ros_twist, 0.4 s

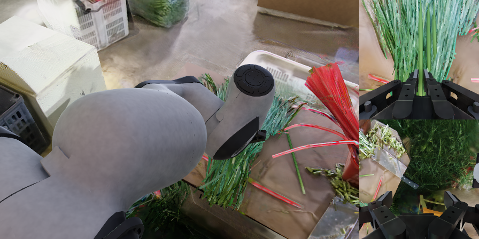R 332 -297 310, 2 -1 -100, -100 -2 -2, 85. L 654 -85 90, 31 -5 -95, -13 -99 1, 9. Camera 153 3 764, 63 9 -77, 13 -99 0

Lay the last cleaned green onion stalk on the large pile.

right_twist: {linear: {x: 0.000, y: 0.000, z: 0.000}, angular: {x: 0.00, y: 0.00, z: 0.00}}
right_gripper: {position: 0.085}
left_twist: {linear: {x: -0.011, y: -0.012, z: -0.013}, angular: {x: 0.00, y: 0.00, z: 0.00}}
left_gripper: {position: 0.009}
